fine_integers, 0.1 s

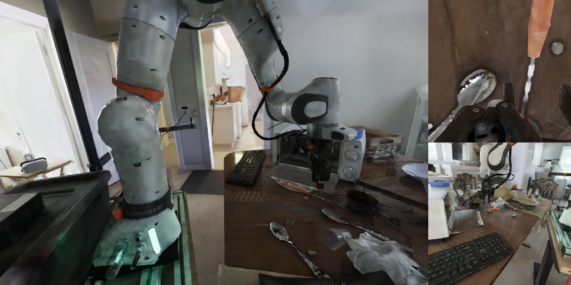R 550 17 97, 0 0 -100, 41 91 0, 45. Camera 101 -444 431, 19 94 -27, 97 -22 -9
54953,1693,9659,6641,30684,3,4529

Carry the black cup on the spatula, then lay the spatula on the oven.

55123,1908,6843,6770,30723,-34,3442
